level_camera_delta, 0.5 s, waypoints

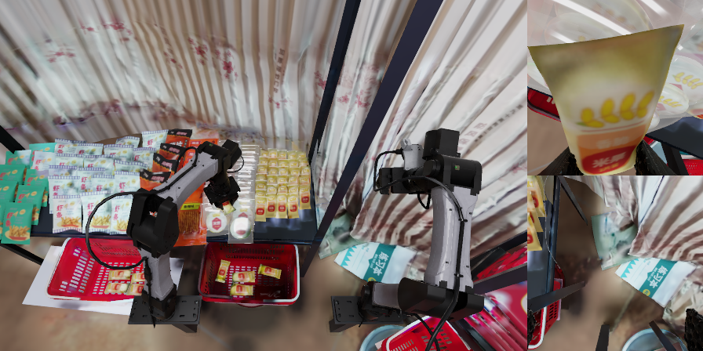R 380 663 428, -2 89 46, 100 1 1, 94. L -106 855 458, 9 99 -10, 88 -3 48, 33. Camera 1415, 2 83 56, 100 -2 0

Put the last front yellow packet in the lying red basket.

R500500500500500500501 L314494410485433500496
